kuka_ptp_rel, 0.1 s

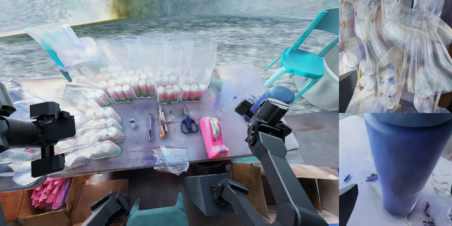R joints -27 66 34 0 19 12, 283 -409 149, 55 -66 -51, -76 -65 1, 86. L joints 28 78 87 -86 2 108, 223 318 236, 21 8 -97, -96 -17 -22, 86. Camera 81 4 635, 44 -5 -89, -10 -99 0

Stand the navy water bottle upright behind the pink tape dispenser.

R: PTP_REL {A1 -0.37, A2 1.43, A3 -1.33, A4 3.64, A5 -0.10, A6 -0.24}
